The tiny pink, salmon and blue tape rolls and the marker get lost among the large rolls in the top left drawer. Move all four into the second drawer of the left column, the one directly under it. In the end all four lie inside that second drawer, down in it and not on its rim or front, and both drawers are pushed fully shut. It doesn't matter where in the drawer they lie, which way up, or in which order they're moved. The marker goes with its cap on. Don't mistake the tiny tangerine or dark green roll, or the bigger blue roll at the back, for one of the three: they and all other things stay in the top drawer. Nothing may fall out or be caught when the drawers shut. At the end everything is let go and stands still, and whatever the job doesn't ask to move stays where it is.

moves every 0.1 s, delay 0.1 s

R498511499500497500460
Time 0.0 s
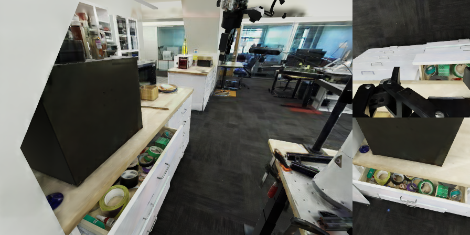C527 R554514423503597526452524415088e643439329

R497521498501494500460
R494542497502490500460
R492554496502486500464
R490569494502483500474
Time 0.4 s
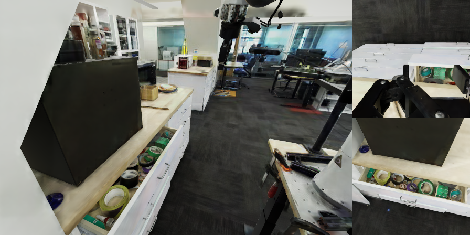C527 R552529421501596527465526410054e641439330

R488573494502481501484
R486575491502480501494
R484573490503479501500
R480572487503478500500
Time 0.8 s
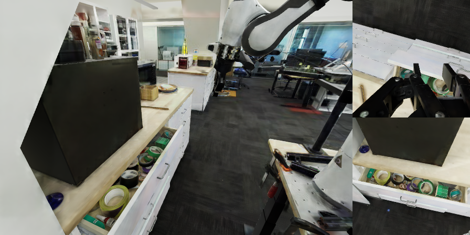C527 R546560417493595529493528404037e631440337

R477571485503477500500
R474569483503476500500
R472567481503475500500
R470565478503475500500
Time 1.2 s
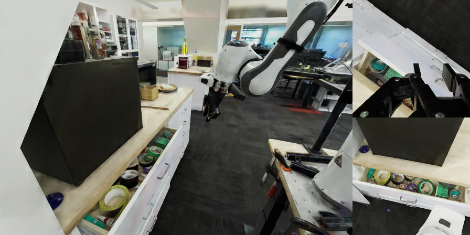C527 R537589408483595528528532409037e608447346

R467564478503475500500
R465563477503474501500
R465564477504474501500
R466564477504474500500
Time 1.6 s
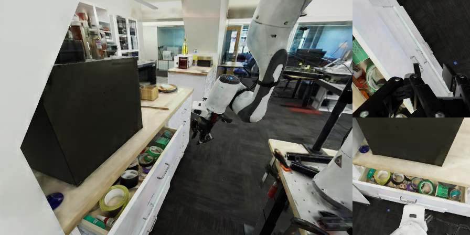C527 R522620395473594522564535431037e577471346

R466564477504474500500e449572481
R468560479503475501500
R470558481502476501500
R472547484502481500500e486546508
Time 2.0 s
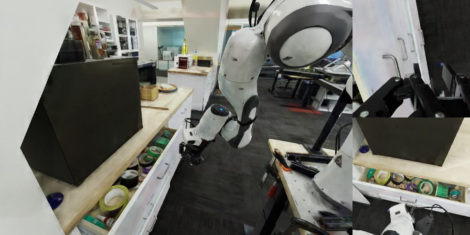C527 R512642386467593515583537457037e562493341

R471535490502487500500e494531515
R476517499501493500500
R479512503500497500500
R484506503
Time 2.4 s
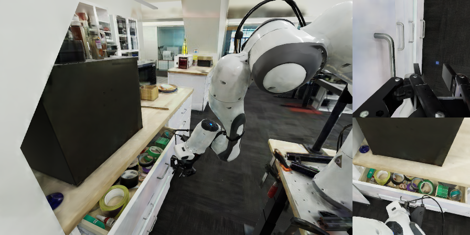C527 R502652384465593513587537469037e559504344

R490502502
R493500502
R491500503500500501500
R486499506
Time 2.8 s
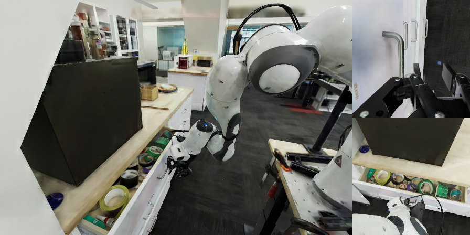C527 R498653385465593513587538469037e559506348

R485500506e505500518
R479501508500500501500e506501522
R472498511
R466497513501500503500
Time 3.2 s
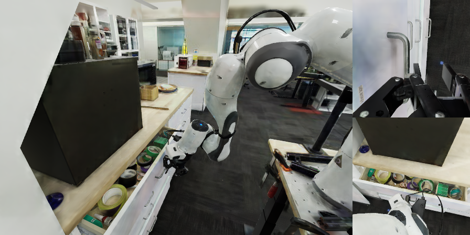C527 R492654387464593512587538469037e561507354

R465497513
R467498512
R470499511501500502500
R475500509e505512514
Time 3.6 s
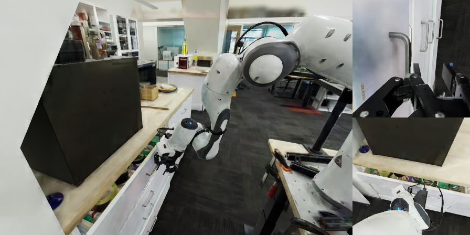C527 R480653392462592513586540469037e564510363

R479502506
R484501505
R487498507500500501500
R490499505
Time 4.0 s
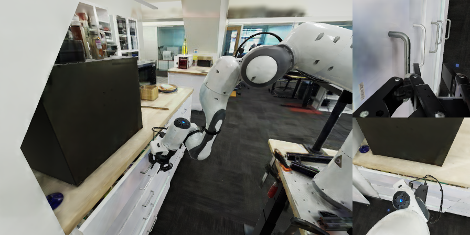C527 R474653394461591514586541469037e566513367

R492500503
R493500502
R494500502
R495500502
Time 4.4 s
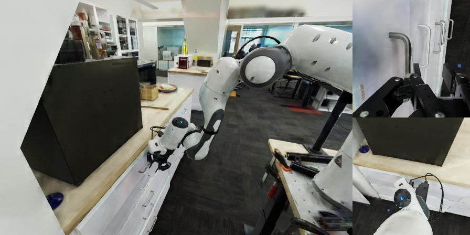C527 R472653394461591514586541469037e566514368

R497499501
R498499501
R498499501
R498499501
R498499501
R498499501
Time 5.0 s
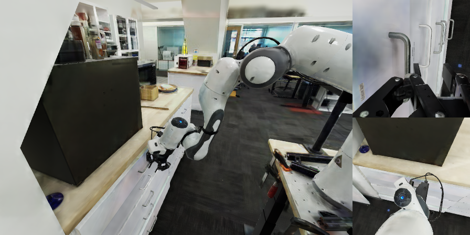C527 R471653394461591514586541469037e567515369

hold
hold
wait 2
R505507497501500503500
R509514494502500505500
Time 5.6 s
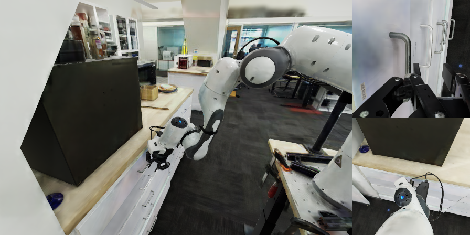C527 R471653395460591514585542469037e565517366

R509529491502500505500
R504538492501500503500
R499543499
R499544503
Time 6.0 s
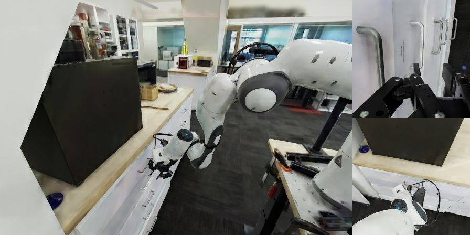C527 R474668391456588515583547470037e562529358

R494535503501500502500
R490527501
R487517502
R486513506
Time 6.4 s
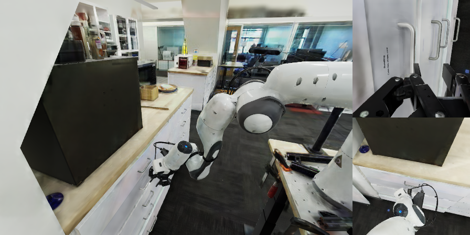C527 R470680392454587516582549471037e567546361

R486510508
R488510505
R491511500499499498500
R493510500
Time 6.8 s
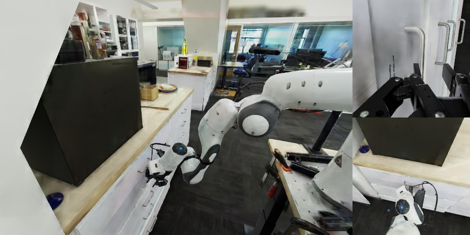C527 R466684394455588516583548471037e571553363

R495509501499500498500
R497507497499500498500
R498504495
R499502502e493498488
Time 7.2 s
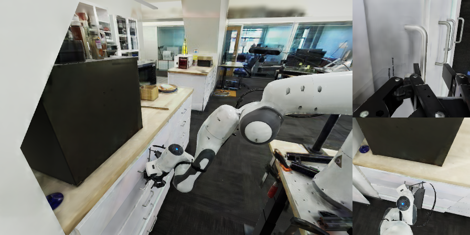C527 R464686394457589515584545470037e571557359

R504502504e496498492
R504503495
R508502493
R513500499
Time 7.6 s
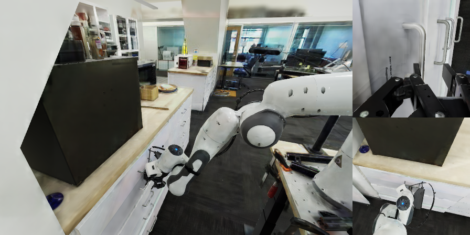C527 R465687394456589515584546470038e569555356

R518501496
R522503493500500497500
R526503491499500496517
R530504490499500495517
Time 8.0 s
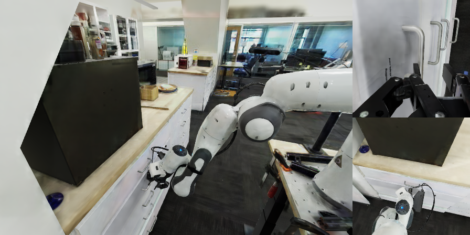C527 R471686392458590515584544470040e567549358

R534504488499500496514
R535502488499500496500
R539502486497500495500
R542503485496500495500
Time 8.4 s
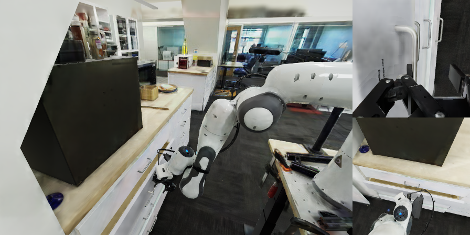C527 R483687388463592513586539469055e565542359

R543503484495499497500
R543503484493499497500
R543503484492499497500
R542502484492499498500
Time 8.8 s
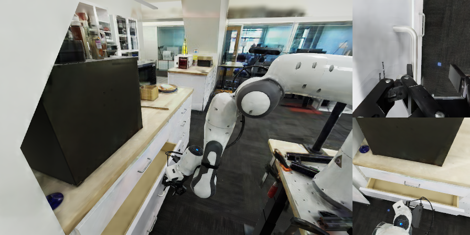C527 R500687382465594504588534466055e567535367

R540501484493500499500
R540500484493500499500
R541500484493499498500
R541500484492499498500
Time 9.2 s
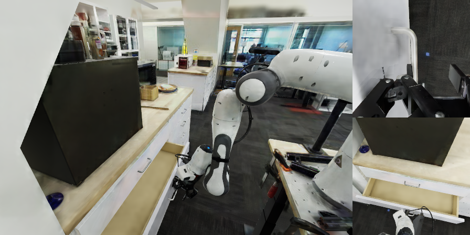C527 R512687377466594496588531463055e572532376

R541500484492499498500
R540500484492498499500
R540500484493499500500
R540500483493500501500e521503520
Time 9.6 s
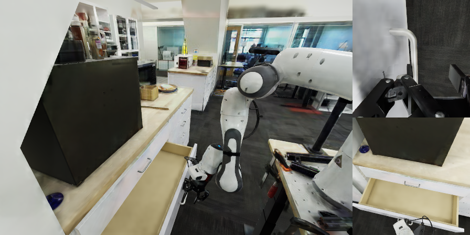C527 R526687372466593486588526461055e580531386

R538501484494500502500
R537501485494499501500
R532501487495499501500
R528500488496500500500
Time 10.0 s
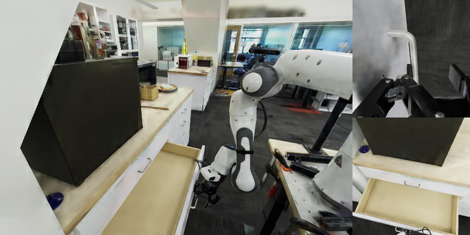C527 R539687367464591479588526460055e588533392

R520500490497500501500
R516500492e515503509
R509500495e511502507
R506499496
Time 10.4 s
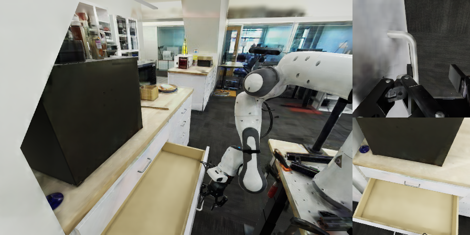C527 R544687365462590477587526459055e593534396

R504500497
R503500497
R504500497
R504500498
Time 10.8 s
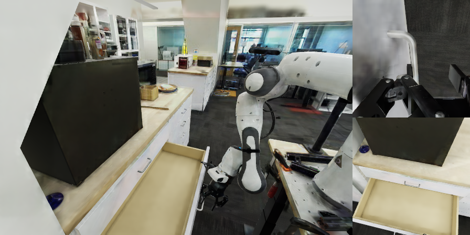C527 R544687365462590477587526459055e595535397

R504500498
R503500498
R502500498
hold
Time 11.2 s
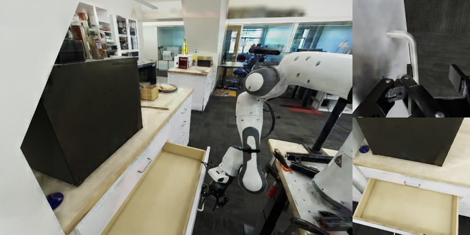C527 R545687365463590477588525459055e594534397

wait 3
R502490503
R504480506
R505462506506500495500
R503452505512500491500
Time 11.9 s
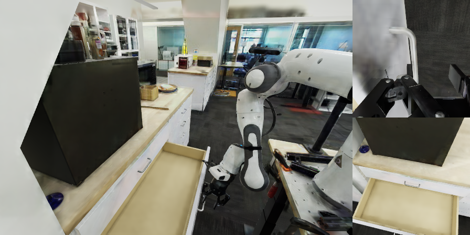C527 R548681366465591478588524459055e588524391

R491441501519499488500
R481437500522499488500
R466450514518500494500
R454463522512501499500
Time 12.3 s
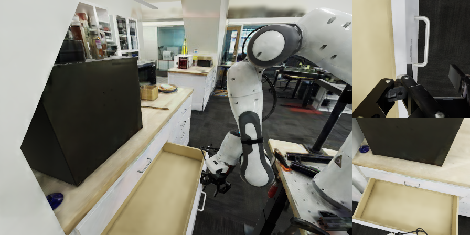C527 R540656366478598503592521467055e570499368

R441483531506501504500
R435489532504500507500
R430490525502500508500
R430491525502500508500
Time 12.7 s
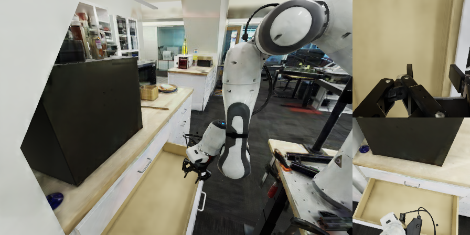C527 R511649379469595511589533468055e566493359

R431491527503500507500
R430491527503500508500
R437493523502500507500
R445496521502500506500
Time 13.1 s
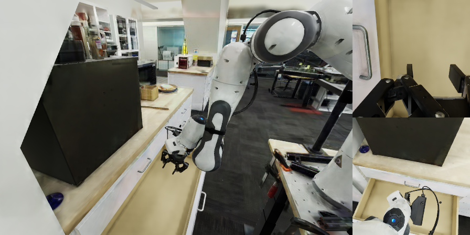C527 R487645388461591514586542470055e565498359

R459502516501500503500
R466506513501500502500
R473510510
R475512510
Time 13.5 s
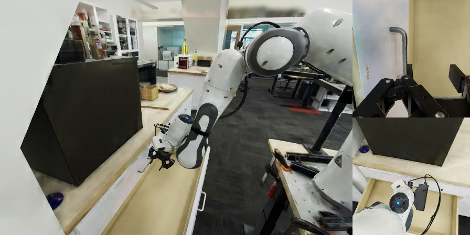C527 R473647393458589515584545470055e563506359

R483514507
R488513506499500500500
R492511504
R492508504499500499500
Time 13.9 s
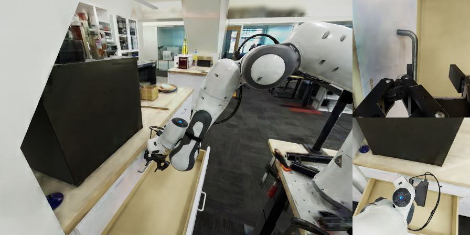C527 R469652395459590515585544470055e562514360

R496505502
R500503500
R503500500
R505499499
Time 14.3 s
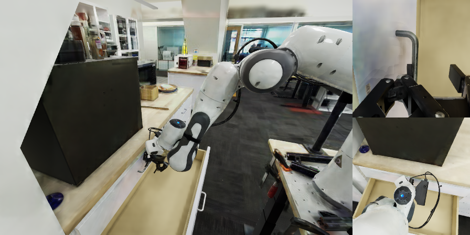C527 R468654395459590514585543470055e562515360

R510500498
R514500496
R518500495
R520500494500500499500
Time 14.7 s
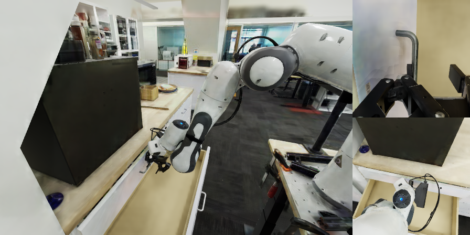C527 R472654393459590514585544470055e562513360

R523500493499500498500
R525500492499500497500
R529500491499500497500
R532500490499500497500
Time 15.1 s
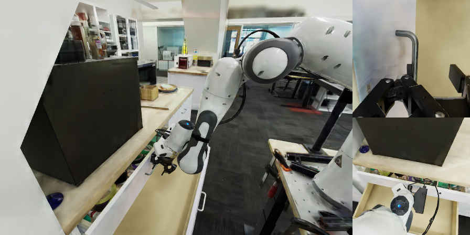C527 R481654390462591513586541470055e563508360

R535500489499500497500
R536500488498500497500
R537500488498500497500
R536499488499500497500
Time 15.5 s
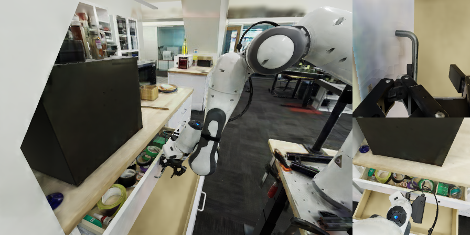C527 R495653385465593512588537469055e564502359

R534499489499501497500e502487495
R532499489499501497500
R527499491499500497500
R523500493
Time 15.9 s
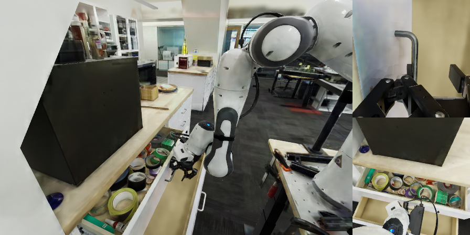C527 R508653381470595511589532468055e565498359

R516500495
R511499497500500499500
R505499499
hold
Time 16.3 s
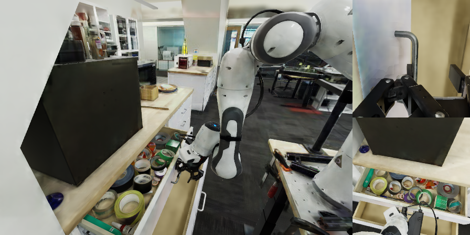C527 R513653379471595510590530468055e565496358

hold
R498500501
hold
hold
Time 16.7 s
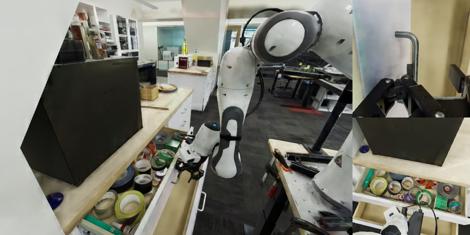C527 R513653379471595510590530468055e565496358

hold
hold
R503491499
R506481498
R507469497498509500467
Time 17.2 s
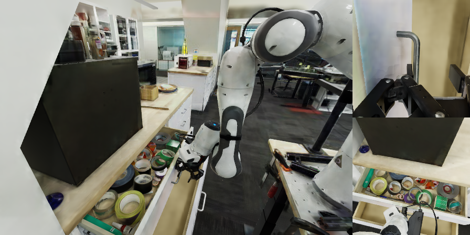C527 R513650379471595510590531468055e566492357

R506464496496517499467
R503462494494524497471
R501461493492529496481
R496462494492531496491
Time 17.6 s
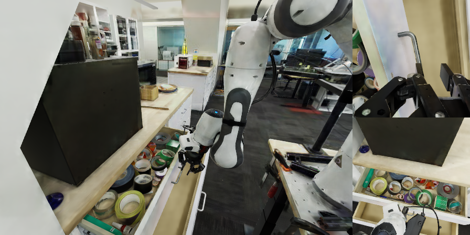C527 R514635377477597511574525437022e571479351

R493466495492531497500
R483474496493531497500
R476479496493531497500
R460488499493531496500
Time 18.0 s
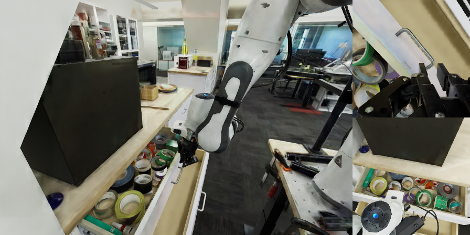C527 R508623376485599509538514409022e573471341

R451495499493531496500
R447506502493529497500
R449512503494526497500e477536498
R465521504496517498500
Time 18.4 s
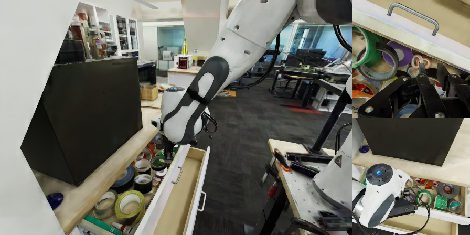C527 R488624374492600503496503400022e567479334

R477527504498509498500
R491528503500504499500
R495522501
R498508501
